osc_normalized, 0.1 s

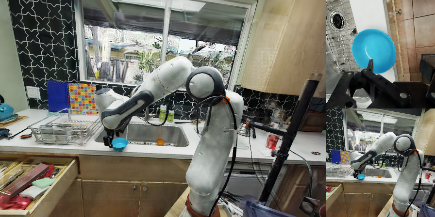R 532 90 86, 16 -27 -95, -50 81 -31, 85. Camera -112 478 539, 59 -75 -29, -77 -64 10

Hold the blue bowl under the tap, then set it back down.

[-0.004, 0.008, 0.029, -0.002, -0.001, 0.004, -1.00]
